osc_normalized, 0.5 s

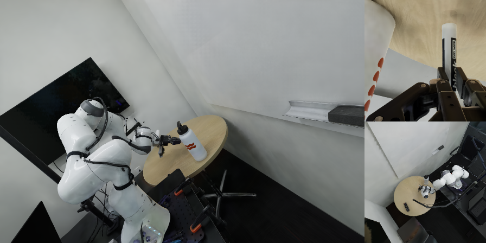R 340 505 88, 77 -26 -58, 17 96 -22, 16. Camera 246 -612 647, 13 92 -36, 78 -32 -53

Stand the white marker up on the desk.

[-0.017, -0.048, -0.044, 0.146, -0.211, -0.144, 1.00]
